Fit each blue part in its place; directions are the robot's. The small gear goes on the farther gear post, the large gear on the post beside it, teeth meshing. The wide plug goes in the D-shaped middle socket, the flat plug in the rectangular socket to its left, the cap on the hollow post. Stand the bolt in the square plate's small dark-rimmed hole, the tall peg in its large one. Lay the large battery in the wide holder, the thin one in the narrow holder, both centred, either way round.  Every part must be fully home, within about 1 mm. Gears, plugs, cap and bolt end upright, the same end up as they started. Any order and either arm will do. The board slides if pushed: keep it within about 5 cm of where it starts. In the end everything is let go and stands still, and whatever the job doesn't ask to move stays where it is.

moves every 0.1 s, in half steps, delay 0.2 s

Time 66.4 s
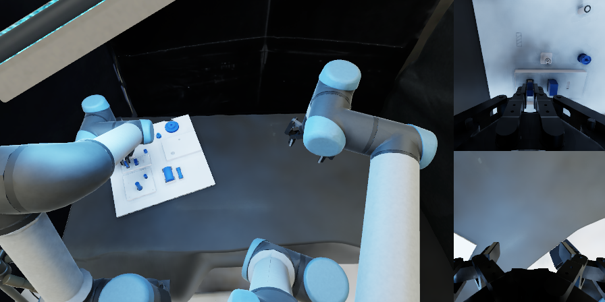C558 R556674360499600501579501439085 L397740392506599486593500536009

L498504500510500505491
L500506498513500506491
L500504498517500506491
L500502498519500508491
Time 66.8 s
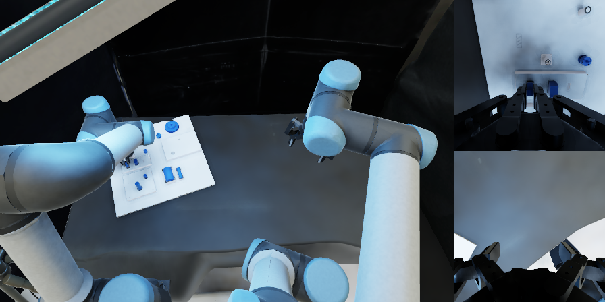C558 R556674360499600501579501439085 L397741392505599487593500536009

L500500498515500506491
L500500498515500506491
L500502498513500506491
L500502498513500506491
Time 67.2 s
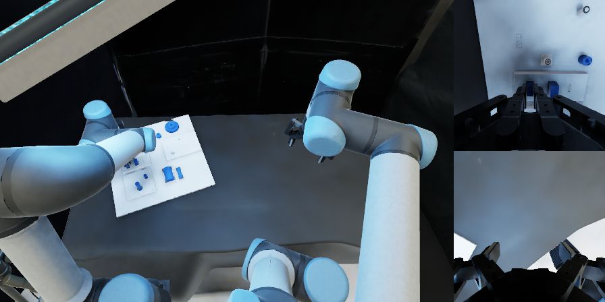C558 R556674360499600501579501439085 L397741391503600494593500536009

L500502498510500503491
L500502498508500503491
hold
hold
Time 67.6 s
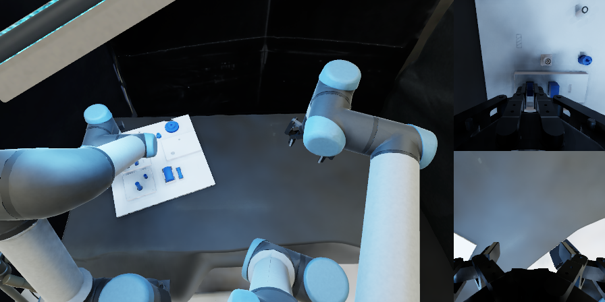C558 R556674360499600501579501439085 L397742391501600498593500536009

hold
hold
hold
L498498500500500500515
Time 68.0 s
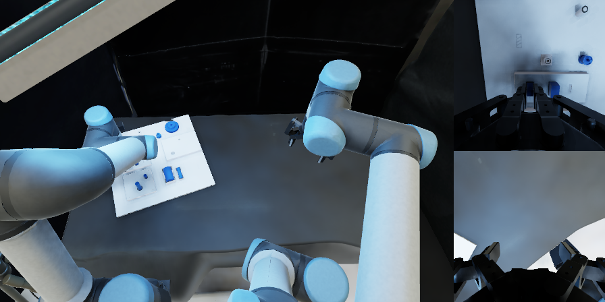C558 R556674360499600501579501439085 L397742391500600500593500536009

L498498500500500500515
L498500500500500500515
L500500500500500500515
L500484500500500500510
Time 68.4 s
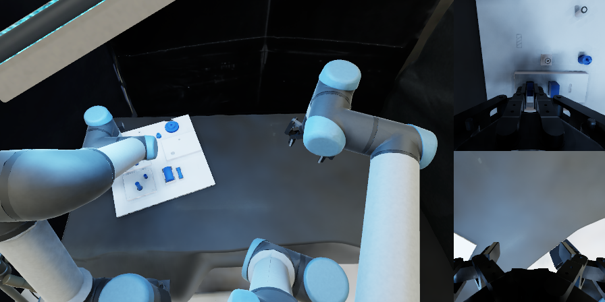C558 R556674360499600501579501439085 L397742391500600500593500536011

L500466500
L509452511
L517442524
L546456557500500500505
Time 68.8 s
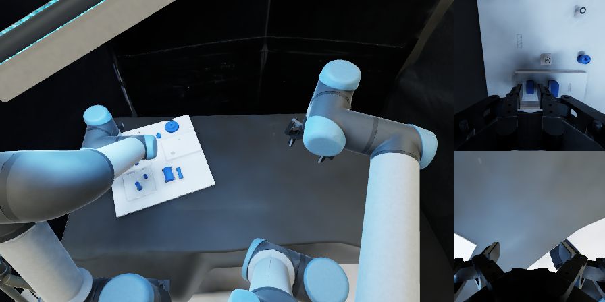C558 R556674360499600501579501439085 L397741391500600500593500536024

L573472588500500500505
L585488604500500500508
L591500609500500500508
L573516586
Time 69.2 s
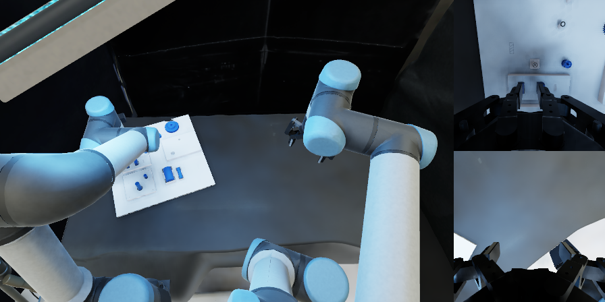C558 R556674360499600501579501439085 L401735397500600501593500536025

L554526562
L534526538
L520520520
L511514511
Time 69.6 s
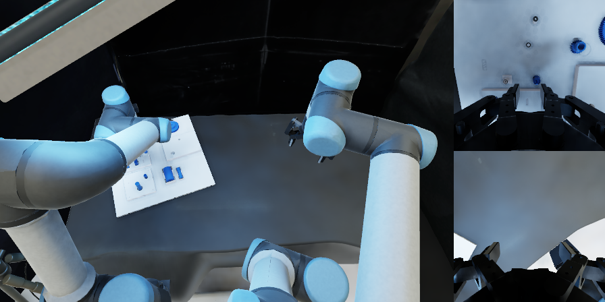C558 R556674360499600501579501439085 L410735407500600501593500536032

L505510507
L504508504
L502506502
L502504502
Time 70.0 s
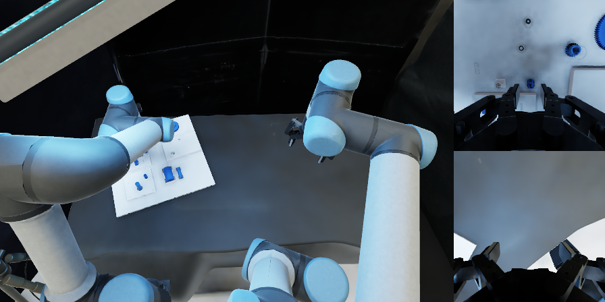C558 R556674360499600501579501439085 L412737409500600501593500536032

hold
hold
hold
hold
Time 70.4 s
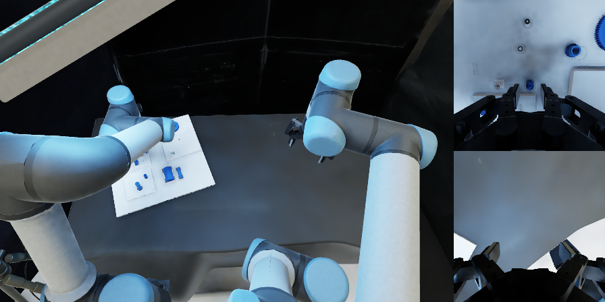C558 R556674360499600501579501439085 L412738409500600500593500536032

hold
L500508498
L498516498
L498528498
L498538498
L498538496
L498536496
L498526496
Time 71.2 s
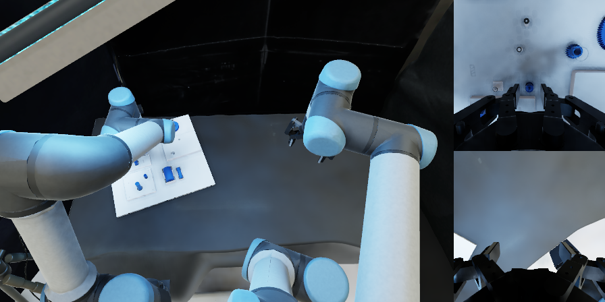C558 R556674360499600501579501439085 L412740410500600501593500536032

L498518496
L498510496
L498506496
L498504496
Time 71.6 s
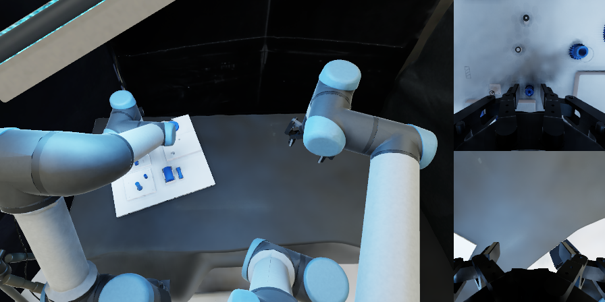C558 R556674360499600501579501439085 L412743410500600501593500536032

hold
hold
hold
hold
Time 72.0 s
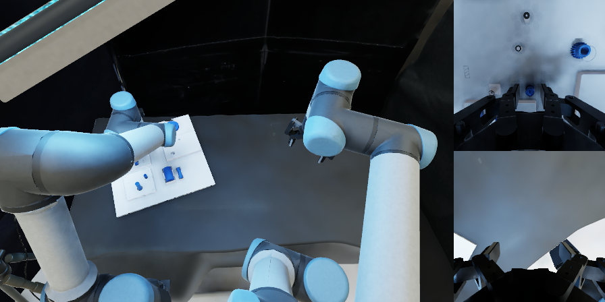C558 R556674360499600501579501439085 L412744409500600500593500536032

hold
L500498502500500500468
L500498502500500500468
L500498502500500500468
hold
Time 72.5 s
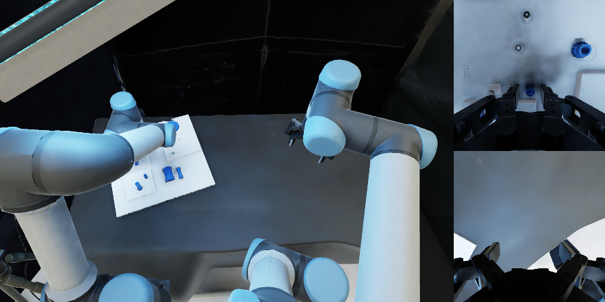C558 R556674360499600501579501439085 L412744409500600500593500536032

L500498502500500500478
L500498502500500500487
L500486500500500500487
L500474500500500500487
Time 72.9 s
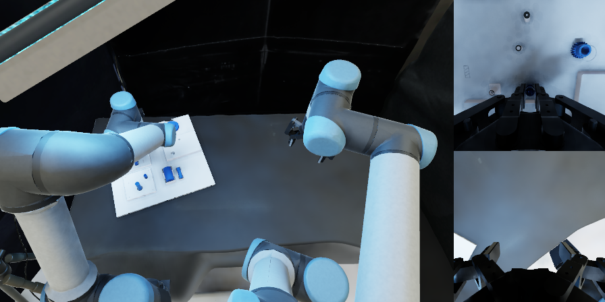C558 R556674360499600501579501439085 L412744409500600500593500536013

L492454497504500502490
L487438494506500503490
L460446481517500506490
L435458467527500509490
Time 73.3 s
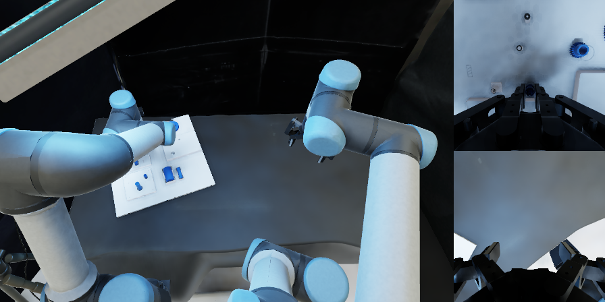C558 R556674360499600501579501439085 L412742409500600500593500536013

L424480461529500511490
L422498459529500511490
L439512467521500508490
L458520477515500506490
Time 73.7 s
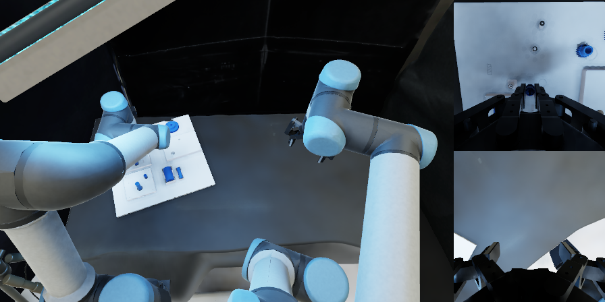C558 R556674360499600501579501439085 L406737406497600509593500536013

L477518485510500503490
L489512493
L494508495
L498506496
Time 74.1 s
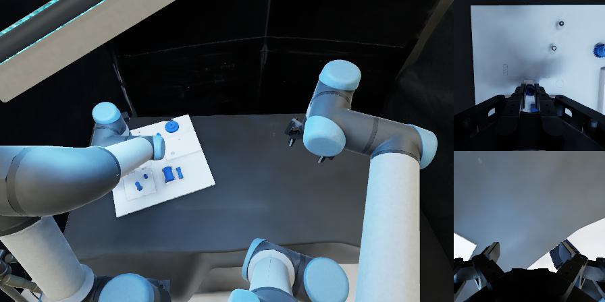C558 R556674360499600501579501439085 L400738403494599516593500536013

L498504496
L498504496
L500504498
hold
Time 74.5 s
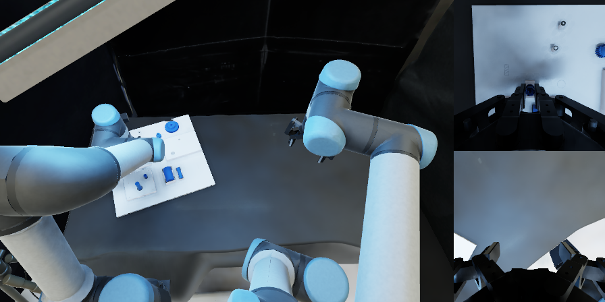C558 R556674360499600501579501439085 L399739403494598517593500536013

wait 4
L500500500
L500502500
L500504500
L500504500
L500504502
L500504502
L500504504
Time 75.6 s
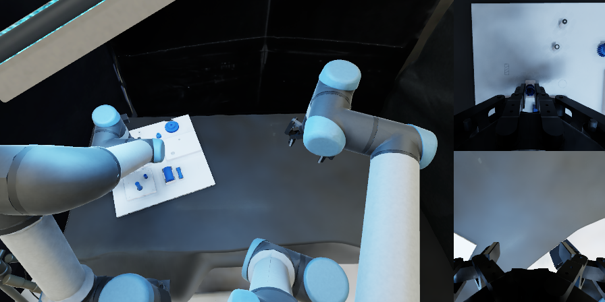C558 R556674360499600501579501439085 L399740403494598517593500536013

L500502504
L498502504498500500490
L498502504496500498490
L498504504492500497490
L498504504489500495490
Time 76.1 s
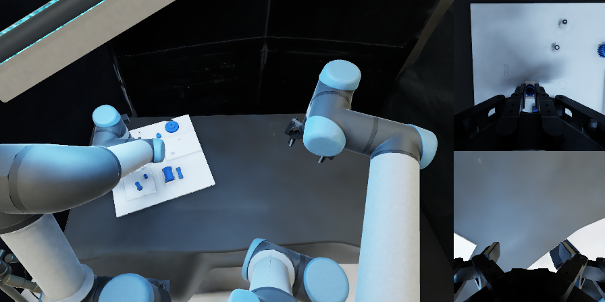C558 R556674360499600501579501439085 L399740403494598517593500536013

L500504504483500494490
L500504504475500491490
L500504504475500491490
L498502504475500491490
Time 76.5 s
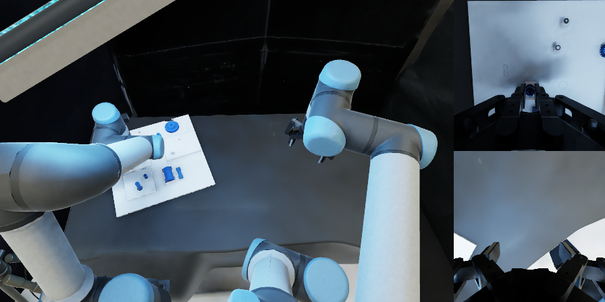C558 R556674360499600501579501439085 L399741404495599512593500536013

L498502502483500492490
L498500502489500495490
L498500502494500497490
hold
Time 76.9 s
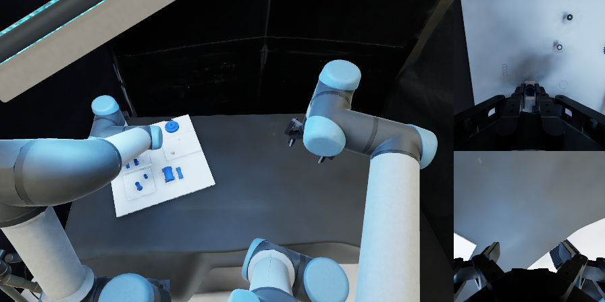C558 R556674360499600501579501439085 L399741404499600503593500536013

hold
hold
hold
hold
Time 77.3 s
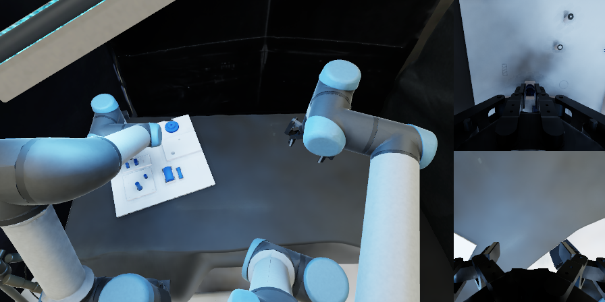C558 R556674360499600501579501439085 L399741404500600501594500535013

hold
L500498500500500500514
L500498500500500500514
L500498500500500500514
L500500502500500500514
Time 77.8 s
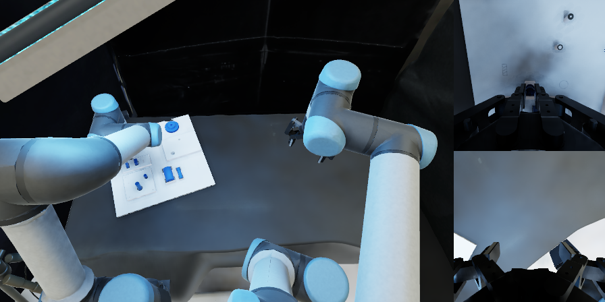C558 R556674360499600501579501439085 L399741404500600500594500535013

L500484502500500500511
L500468502
L504444504
L507424509
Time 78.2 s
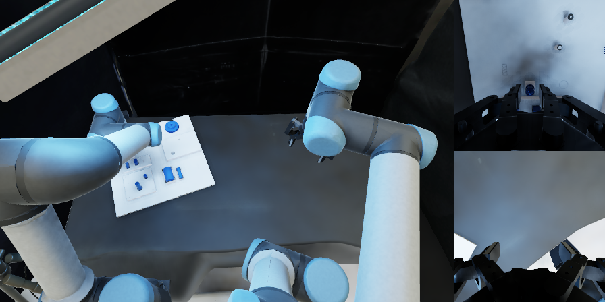C558 R556674360499600501579501439085 L399741404500600500594500535027

L532434536
L558450561
L592470595502500500511
L618486620502500500511
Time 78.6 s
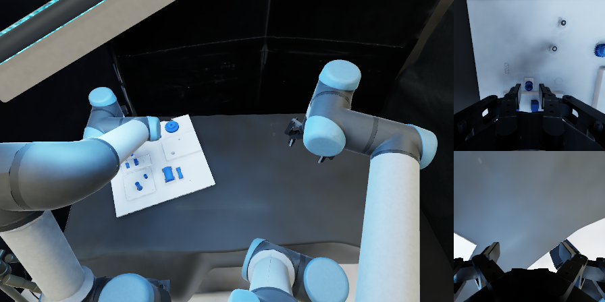C558 R556674360499600501579501439085 L400735405500600500593500536027

L636498638500500500520
L647506649500500500520
L647508649500500500513
L645510645500500500510
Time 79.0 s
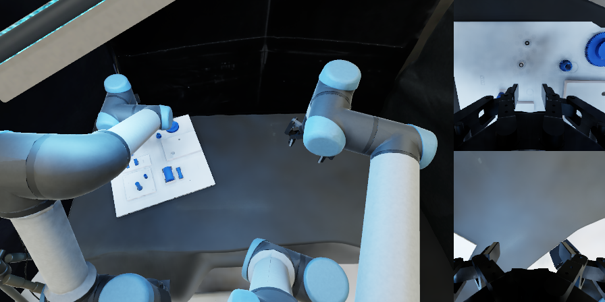C558 R556674360499600501579501439085 L412732418500600500593500536036

L625520622
L605530602
L573538568
L548542543
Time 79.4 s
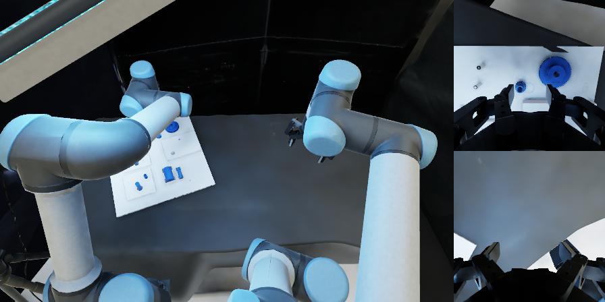C558 R556674360499600501579501439085 L428733436500600500593500536047

L528534523
L517524512
L511514505
L508506503
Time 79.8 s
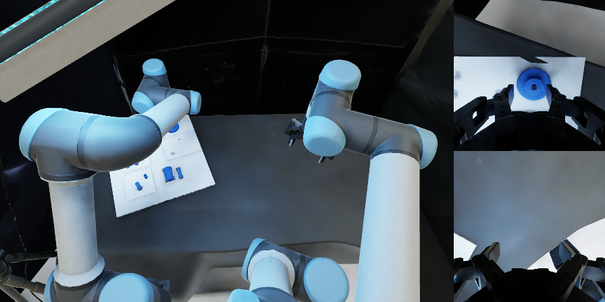C558 R556674360499600501579501439085 L435738442500600500593500536048

L506502501
hold
hold
hold
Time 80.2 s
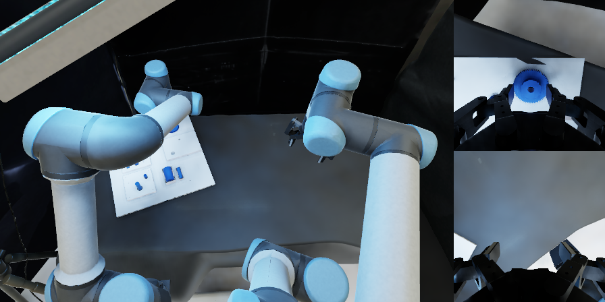C558 R556674360499600501579501439085 L436739443500600500593500536048

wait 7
L498506500
L500514500500498500500
L500520500
L500524502
L500524502
L500520500
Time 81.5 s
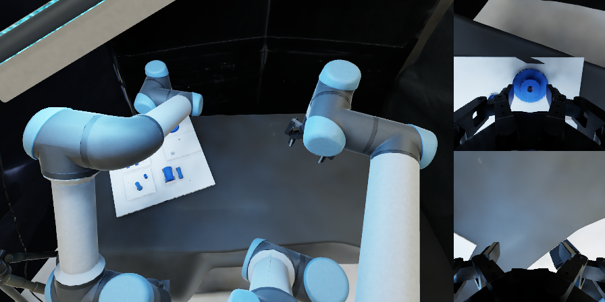C558 R556674360499600501579501439085 L436740442500600500593500536048

L500516500
L498512500
L498510500
L498510500
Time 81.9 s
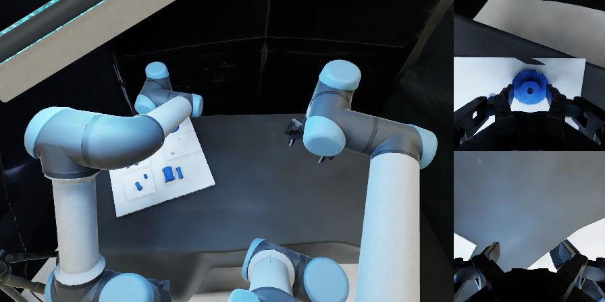C558 R556674360499600501579501439085 L436741443500600501593500536048

L500510500
L500508500
L500504500
hold
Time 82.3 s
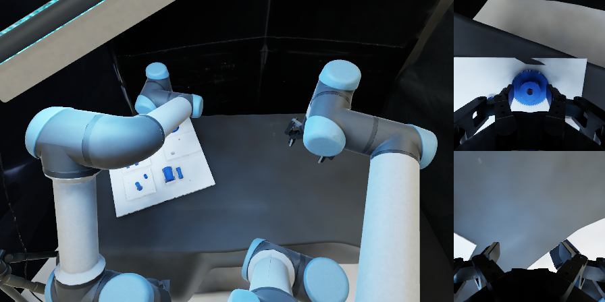C558 R556674360499600501579501439085 L436742443500600500593500536048

hold
hold
hold
L500498500500498500460
L500498500500498500460
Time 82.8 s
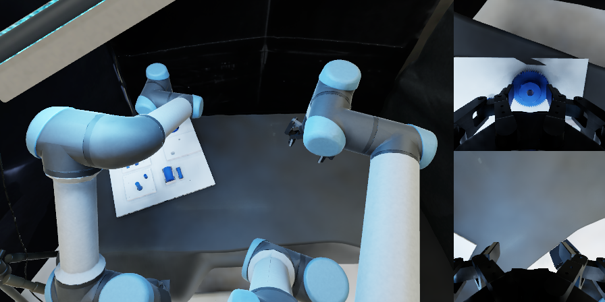C558 R556674360499600501579501439085 L436743442500600500593500537048

L500498500500498500460
hold
L500498500500500500463
L500498500500500500469
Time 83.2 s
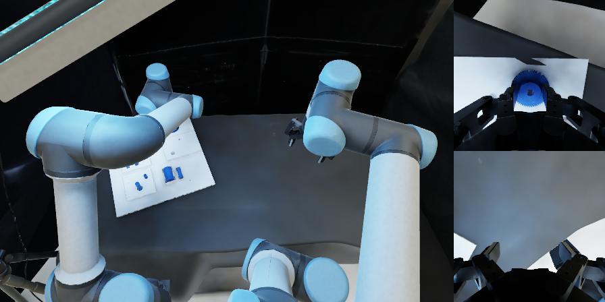C558 R556674360499600501579501439085 L436743442500600500593500537034

L500480500500500500469
L500462500500500500469
L485448492
L471436485502500500490
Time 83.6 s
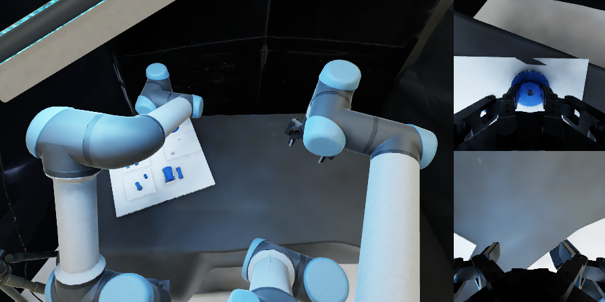C558 R556674360499600501579501439085 L436742442500600500593500537031

L430448458506502501490
L393462434510502503490
L359476412512502503490
L336486397513500506490
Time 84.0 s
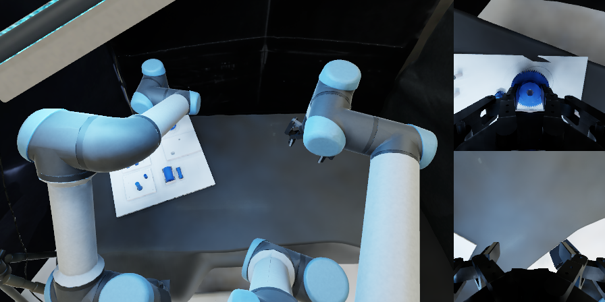C558 R556674360499600501579501439085 L432736440499600500593500538031

L344492400513500506490
L357496408511500505490
L395508432510500503490
L429518454506502503490
